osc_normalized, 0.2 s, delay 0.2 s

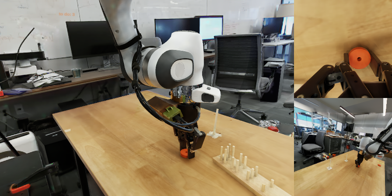R 576 23 13, 0 0 -100, 17 99 0, 36. Camera 210 -357 357, 50 81 -31, 84 -54 -7

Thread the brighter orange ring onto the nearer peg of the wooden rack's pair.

[0.016, -0.117, 0.177, 0.012, 0.024, -0.004, 0.99]
